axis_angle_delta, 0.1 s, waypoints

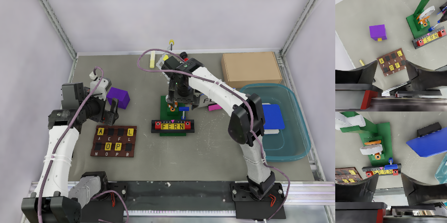R 329 -24 133, 24 -3 -97, -12 -99 0, 75. L 266 277 203, 65 -29 -70, -41 -91 0, 91. Camera -167 8 959, 49 4 -87, 1 -100 -4

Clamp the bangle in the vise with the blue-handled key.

right position: 1.0 0.0 -1.5; rotation: 0.22 0.63 0.75 8.9; gripper: 7.6
left position: -0.1 0.0 -0.1; rotation: -0.90 0.43 -0.05 0.4; gripper: 9.2
